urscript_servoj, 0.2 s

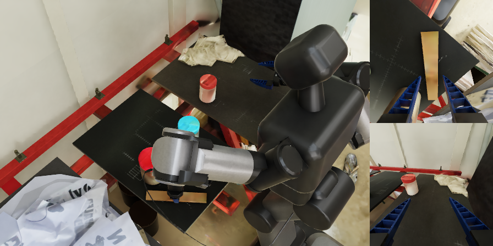R joints 29 -8 -32 -131 97 -50 33, 337 -326 129, 93 24 -26, 24 -97 -2, 102. L joints 53 144 27 -128 -91 -33 -7, 267 294 35, 0 0 -100, -60 80 0, 56. Camera -157 756 1295, 38 -46 -80, -77 -64 0
servoj([0.5071, -0.1385, -0.5599, -2.2944, 1.6851, -0.8682, 0.5802]) # right
rq_move(0) # right
servoj([0.9252, 2.5062, 0.4694, -2.2347, -1.5864, -0.5731, -0.1217]) # left
rq_move(115) # left

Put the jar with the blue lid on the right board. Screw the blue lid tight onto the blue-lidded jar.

servoj([0.7144, 2.3717, 0.4472, -2.2820, -1.4208, -0.7428, 0.0309]) # left
rq_move(14) # left
